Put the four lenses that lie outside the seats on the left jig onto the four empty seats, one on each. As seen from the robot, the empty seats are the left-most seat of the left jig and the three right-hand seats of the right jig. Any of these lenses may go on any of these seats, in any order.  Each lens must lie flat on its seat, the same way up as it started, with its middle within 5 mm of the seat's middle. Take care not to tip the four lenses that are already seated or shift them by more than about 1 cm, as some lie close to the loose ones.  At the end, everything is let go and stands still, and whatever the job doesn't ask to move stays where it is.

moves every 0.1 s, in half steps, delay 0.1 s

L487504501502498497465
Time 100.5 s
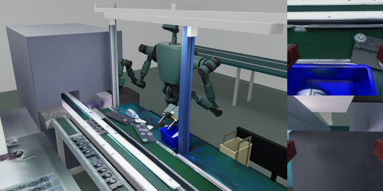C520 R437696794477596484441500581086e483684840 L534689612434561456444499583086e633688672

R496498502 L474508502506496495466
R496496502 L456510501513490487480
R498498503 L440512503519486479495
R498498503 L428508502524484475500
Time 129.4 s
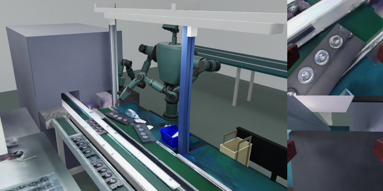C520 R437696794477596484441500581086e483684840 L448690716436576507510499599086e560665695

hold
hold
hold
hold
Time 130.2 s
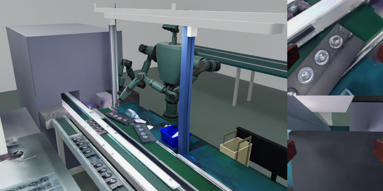C520 R437696794477596484441500581086e483684840 L448690716436576507510499599086e560665695

done
